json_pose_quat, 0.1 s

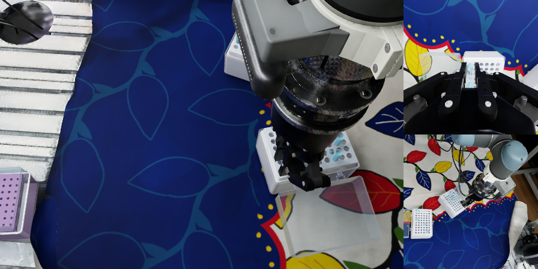R 613 5 84, 0 0 -100, 28 -96 0, 17. Camera 706 218 564, 3 -45 -89, -100 -7 0
{"arm": {"position": [0.613, 0.005, 0.084], "rotation": [0.002, -0.990, -0.143, 0.000], "gripper": 0.017}}

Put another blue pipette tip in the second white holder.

{"arm": {"position": [0.612, 0.006, 0.076], "rotation": [0.002, -0.990, -0.143, 0.002], "gripper": 0.015}}
